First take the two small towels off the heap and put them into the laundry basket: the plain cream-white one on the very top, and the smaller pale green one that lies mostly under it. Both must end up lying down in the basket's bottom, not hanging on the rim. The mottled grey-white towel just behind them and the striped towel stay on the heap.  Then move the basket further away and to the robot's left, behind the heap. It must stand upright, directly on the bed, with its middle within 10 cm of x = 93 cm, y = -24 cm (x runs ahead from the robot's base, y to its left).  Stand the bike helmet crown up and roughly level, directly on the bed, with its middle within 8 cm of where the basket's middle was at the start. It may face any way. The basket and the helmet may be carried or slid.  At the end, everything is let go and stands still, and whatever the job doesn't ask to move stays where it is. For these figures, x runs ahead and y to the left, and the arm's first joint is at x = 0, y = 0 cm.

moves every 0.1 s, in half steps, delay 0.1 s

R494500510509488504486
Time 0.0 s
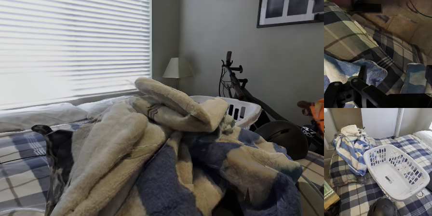C515 R551523297508599486468489406089e663433312

R487500523520478508486
R480502533528468511488
R475500535533464515500
R472498536533462515500
R472498538535460516500
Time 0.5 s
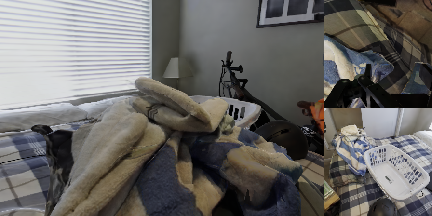C515 R549523302504600502484502401075e663433311

R474498539534460518500
R475500540534460518500
R479498541534460518500
R482496540534460518500
R482494540534460518500
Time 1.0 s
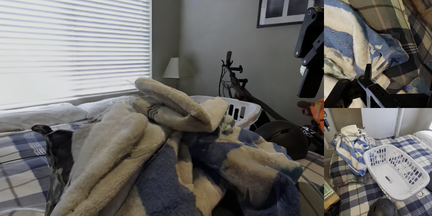C515 R544524309493597522507522403075e665433310

R484494541536460519500
R483494543536460519500
R483494543536458519500
R483494543536458517500
R482492545536460517500
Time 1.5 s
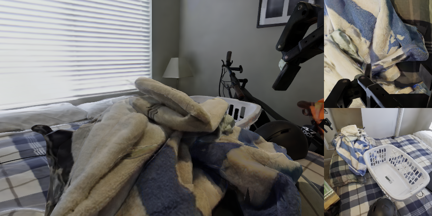C515 R539524315477590537527543414075e669435309

R482492545536460517500
R481490546536460519500
R482490549536460519500
R482490549536460517500
R486488546535464516500
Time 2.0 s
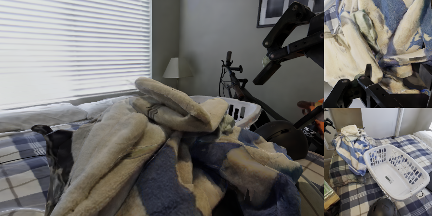C515 R535525322458578547541562433075e674437306

R488488540531468515500
R490488535527472513500
R494488526520480510500
R495488524518482509500
R493486523518482509500
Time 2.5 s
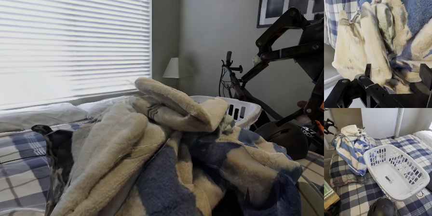C515 R533525326446569549546573449075e677440301

R490486524520480510500e508514469
R491488527522480509500e504514463
R494490519516486509500
R497492512508494507500
R500490506504498506500
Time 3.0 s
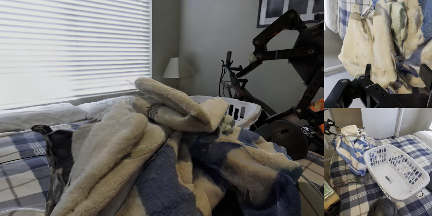C515 R531524330439562549549578461075e677441297

R499490504502498505500
R499490504502498505500
R499490504502500505500
R500492504
R501494503
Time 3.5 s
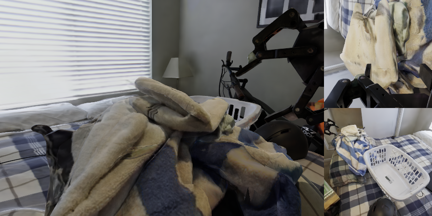C515 R531523330438561550548579462075e677441296

hold
hold
hold
hold
hold
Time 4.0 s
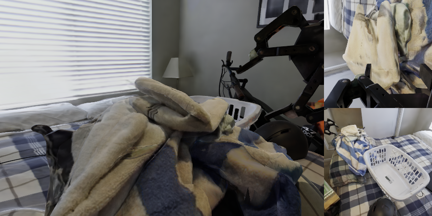C515 R532523330438560550547580462075e675442292

hold
R477516510503500503500
R453530520506500507500
R439542529506500507500
R435544532503500503500
R436536526499500502500
R441524517
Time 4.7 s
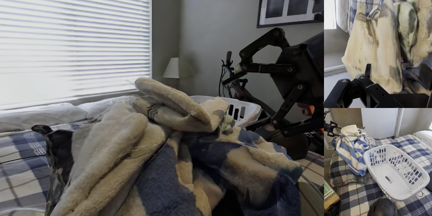C515 R525530336435555553544583467075e663443280

R449512508e418496480
R455504504e438494492
R460500499
R462498498
R464498498
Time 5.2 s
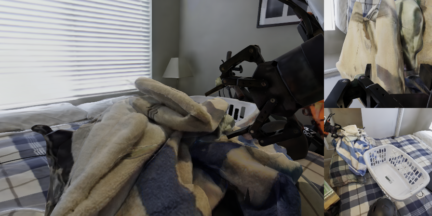C515 R521534339436555553544583467075e649444273

R463498500
R463498500
R467496497
R468492494e482480529
R473490491
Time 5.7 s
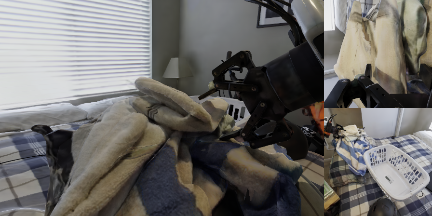C515 R519535340436555553544583467075e644444273

R476490490
R480490492
R479490494
R483488495
R486490498
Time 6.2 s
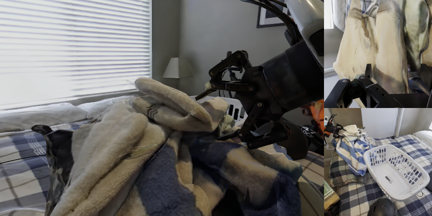C515 R517535339435556552544583466075e643443275

R491492501
R496494500
R500496500
hold
hold
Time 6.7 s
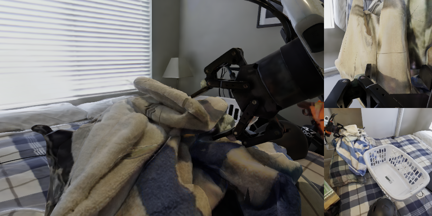C515 R515535339435556552543583465075e642442276

hold
hold
hold
hold
hold
hold
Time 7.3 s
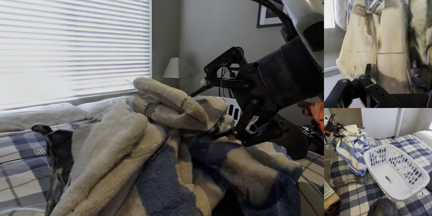C515 R515534339434555552543583466075e642442276

R504500501
R504500501
R504500501
hold
hold
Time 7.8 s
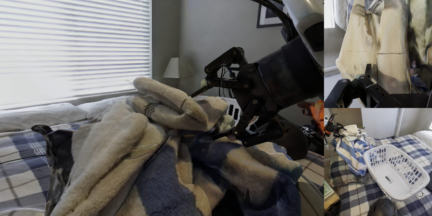C515 R516534339435555552543583466075e643442276

hold
hold
hold
hold
hold
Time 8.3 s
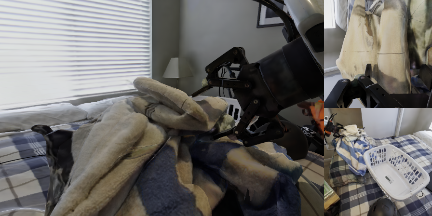C515 R516534339435555552543584466075e643442276

R500502500499500502460
R500502500499500502460
R500502500499500502460
R498500499499502502460
R498500499499502502460
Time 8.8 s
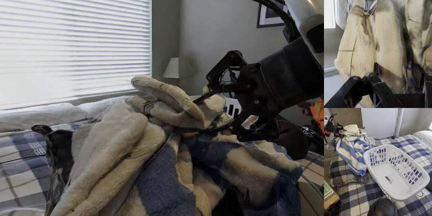C515 R516534339434555552543584466052e643442276

R498500499500500500460
R498500499500500500460
R498500499500500500460
hold
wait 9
R494452504500506500490
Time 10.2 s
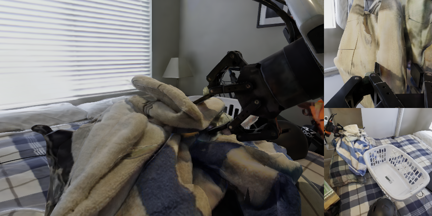C515 R516534339434555552543584466051e645442276

R490404504500512500490
R491360511503516499490e611462599
R502340516501518496490e622460614
R514350523497520490490e606464616
R514374529493518484490
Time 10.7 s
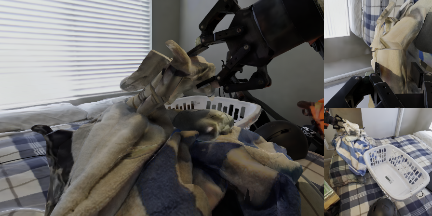C515 R512507342437549561532587463050e656440283

R506388543495516485490
R498390558495516485490
R497434546497510486490
R495474528496504488490
R496512511496500488490
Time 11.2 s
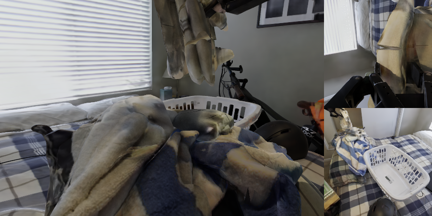C515 R513485349444550566529587459050e664438292

R498528506494498487490
R500528504496498488490
R500524504496498488490
R499518502497498490490
R497512501499498493490
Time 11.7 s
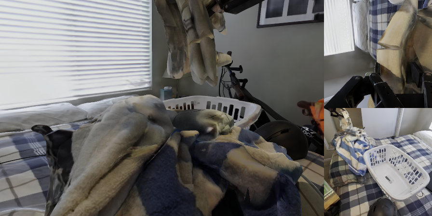C515 R513487350446553565533585458050e663437294

R497504501
hold
hold
hold
hold
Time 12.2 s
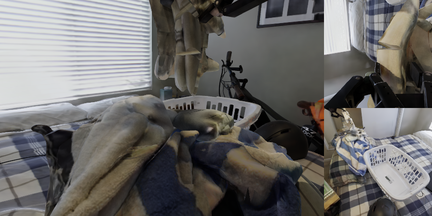C515 R513488350447555565535584458049e662436296

hold
hold
hold
hold
hold
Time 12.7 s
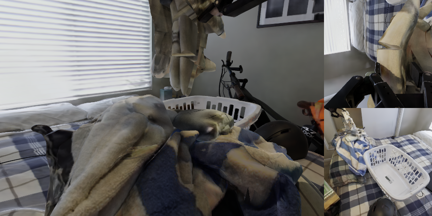C515 R513488350447555565535584458049e662436296

hold
hold
hold
hold
hold
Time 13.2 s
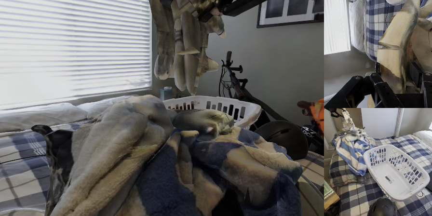C515 R513488350447554565535584458049e663436296

hold
hold
hold
hold
hold
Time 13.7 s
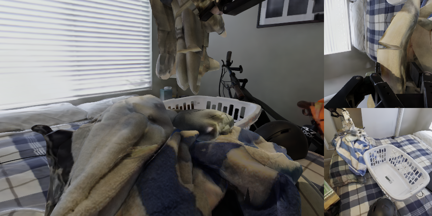C515 R513488350447554565535584458048e662436295

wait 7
R506508528497506501490
R512514556496512500490
R516520584493516501490
R513518576493514501490
R510520577493514501490
R505524579493512501490
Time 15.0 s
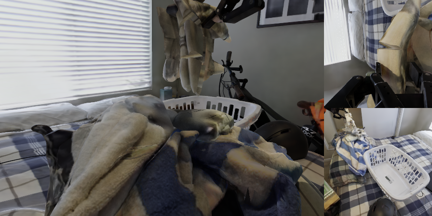C515 R517490361453556568532583454048e661436295

R504528588493514501490
R498524575495510502490
R495524576494510504490
R493524581494510504490
R496524591494512504490
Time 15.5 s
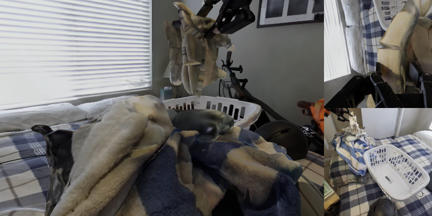C515 R522494375461559571527581448047e657434296

R490518578494508504490
R488518579494508504490
R486518583494510504490
R488520594494512504490
R485518580496508505490
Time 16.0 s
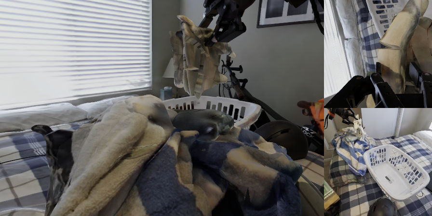C515 R526498389469561572521579442047e651433299

R485520585494508504490
R486522587494510504490
R489524597494512504490
R486520583496508505490
R486522587496510505490
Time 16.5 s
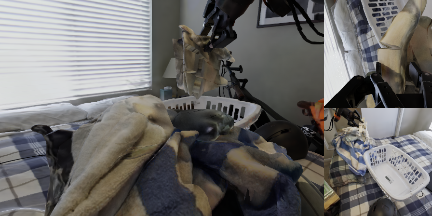C515 R528502404475564573516577438047e645431305

R488524590496510505490
R492526600494512504490
R489522586496508505490
R489524591494510504490
R491526593496510505490
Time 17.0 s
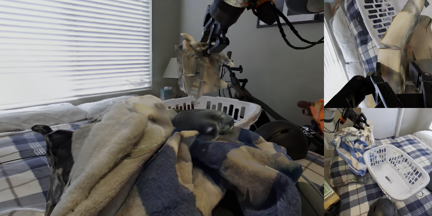C515 R531505418482566573509575434047e639430312

R493526603495512502490
R490524589497510503490
R491526593497512501490
R494530597497512501490
R501532606496516500490
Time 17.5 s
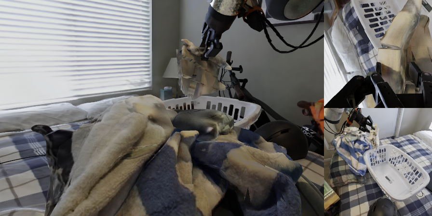C515 R533508431487568572503573431047e633430321

R498528592497512501490
R499532594498514499490
R502536596498514499490
R506540604496516499490
R503536590498514499490
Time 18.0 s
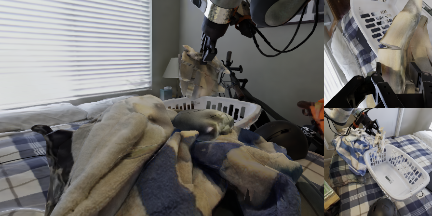C515 R536513446493571570496570429046e628431331

R502542591498514499490
R504548592496516499490
R507552600496518499490
R504546588498514499490
R505552588498516499490
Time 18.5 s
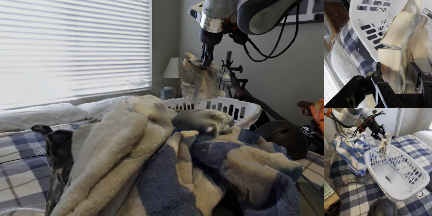C515 R540519459500573568489568427046e624434342

R508558587496516499490
R512564593496518499490
R508556581498516499490
R509564579496516499490
R512570578496518499490
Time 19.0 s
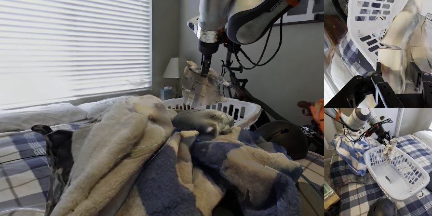C515 R544527471507576565482565426046e619439352

R514578583496520499490
R510568571496516500490
R511576569496516500490
R514580568496518500490
R517588569494520500490
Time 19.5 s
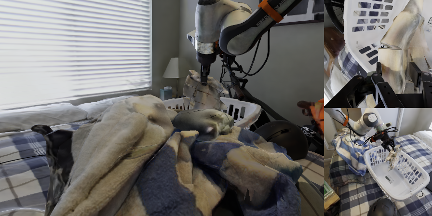C515 R548538481514578562474563427046e615445361

R511578558496518499490
R512584556496518499490e459560553
R514588555496518499490
R516596556494520498490
R509582547496516499490
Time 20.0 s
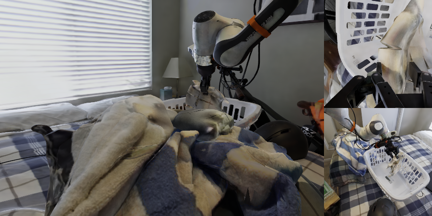C515 R552551489520580557466560428046e611453369

R509586547496516499490
R512590546496518499490
R517598550497518497490
R513584544497516497490
R514590546497516497490
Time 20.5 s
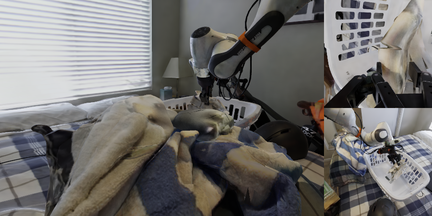C515 R556564495525582552459557429045e608463377

R516592547497516497490
R518600551497518497490
R514586545497516497490
R509594536496516499490
R505600530496518499490
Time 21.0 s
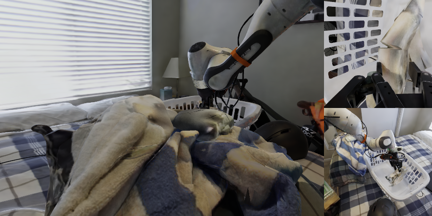C515 R560577500530584546452555431045e605474383

R502610527496520499490
R501592524499514497490
R489592511501508496490
R481586499501506496490
R478580491501504496490
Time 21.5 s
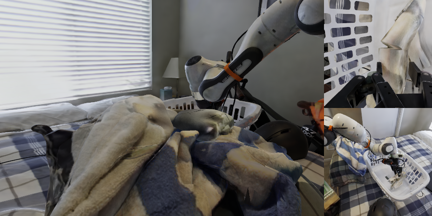C515 R560592501533585541446552434045e603485387

R481560494504502495490
R483552493504500495490
R486546492504500495490
R489548489504500495490
R492552488504500495490
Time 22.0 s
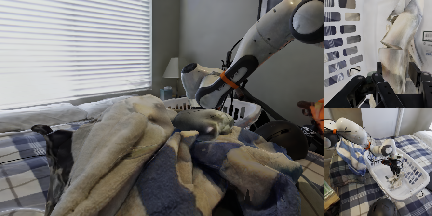C515 R555597498532586541446552434045e600489387

R496552490505500493490
R497548492505500493490
R498546495505500493490
R499542497505498493490
R501540498505498493490
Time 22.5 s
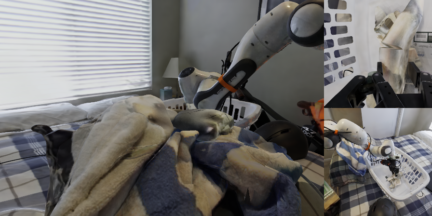C515 R553602495533586540445552434036e599491387

R501534503505498493464
R502530505507498494466
R503526508507498494466
R504524510507498494466
R504522510507498494490
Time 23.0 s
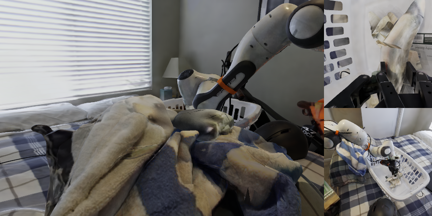C515 R553603494533586539445551434034e598492387

R504522510507498494490
R503520510506498496490
R500516506
R500510504
R501508503
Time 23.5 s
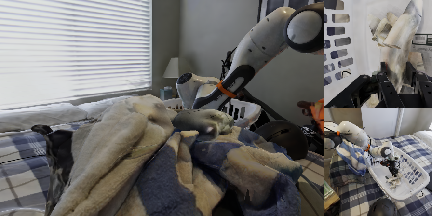C515 R553605495535584542447555435034e597494386

R503504503
R504504501
hold
hold
hold
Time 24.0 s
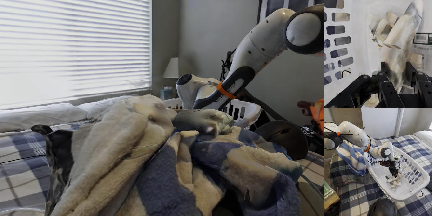C515 R553606495535583543447555435033e597494387

hold
hold
R501500496497500501473
R500500496498500499475
R500500496498500499476
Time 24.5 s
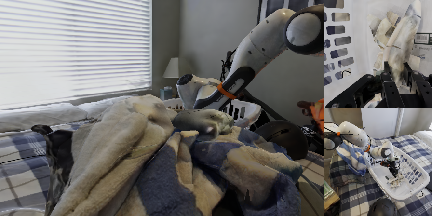C515 R554606496535584543447555435024e597494387

R498500495498500499477
R500500496498500499477
R500500496
R501500496
R501500496
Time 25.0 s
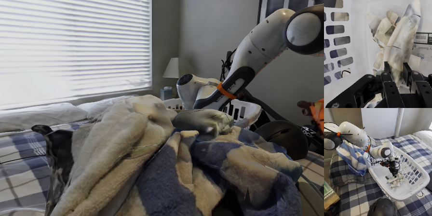C515 R553606495534584543447555435023e597494387

R503500497
R503500497
R503500497498500499540
R503500497498500499540
R503498497498500499540
R500496500498500499538
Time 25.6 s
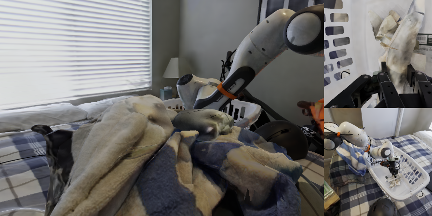C515 R554607495535584542447554435040e597494387

R497494501500500500530
R497492503500500500521
R497492503500500500512
R497492503
R497494503
